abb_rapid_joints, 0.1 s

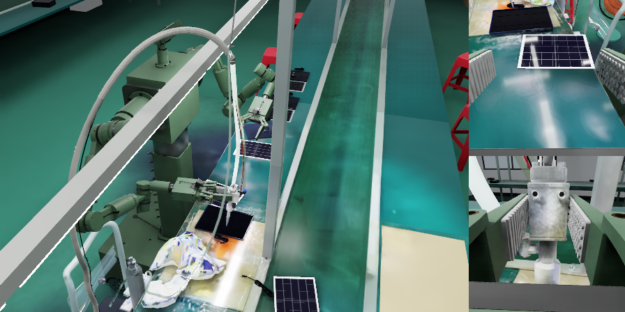R joints 109 -37 -4 125 -78 -77 -71, 402 -307 200, 98 17 0, 17 -98 0, 32. L joints -106 -80 105 -124 -77 99 42, 330 129 188, -12 -87 -49, -99 14 0, 84. Camera 865 -1539 1277, -28 78 -56, 94 34 0
T_ROB_R: MoveAbsJ [108.7,-36.5,-3.6,124.7,-77.6,-77.3,-70.6], vmax, fine, tool0;
T_ROB_R: g_MoveTo 31.5;
T_ROB_L: MoveAbsJ [-106.1,-79.7,105.5,-124.2,-76.7,98.5,41.7], vmax, fine, tool0;
T_ROB_L: g_MoveTo 83.6;

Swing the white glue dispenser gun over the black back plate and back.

T_ROB_R: MoveAbsJ [113.7,-32.0,-0.9,120.8,-73.8,-71.2,-63.3], vmax, fine, tool0;
T_ROB_R: g_MoveTo 22.2;
T_ROB_L: g_MoveTo 85.0;
